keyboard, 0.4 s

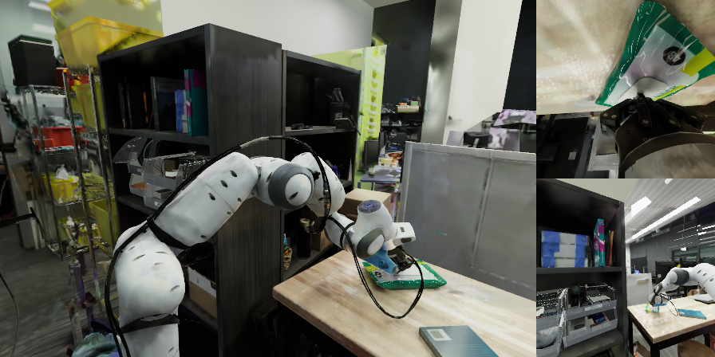R 487 555 941, 52 80 30, -50 0 87, 0. Camera 580, 0 23 97, 100 0 0

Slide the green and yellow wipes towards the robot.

> a49 s24
